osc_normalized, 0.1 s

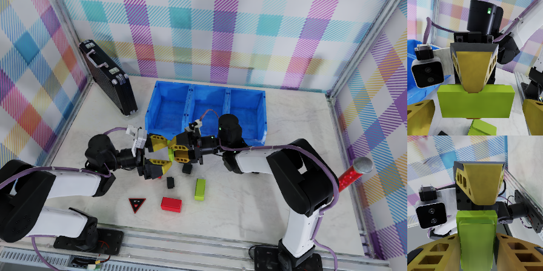R 243 74 197, -27 96 -3, -24 -10 -97, 31. L 234 87 193, 26 -97 0, -93 -25 28, 88. Camera -128 -44 833, 57 4 -82, 10 -99 2

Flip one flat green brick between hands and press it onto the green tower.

[-0.003, -0.044, -0.030, -0.076, -0.009, -0.002, 0.50, -0.008, 0.050, -0.005, 0.029, 0.034, 0.023, -0.87]
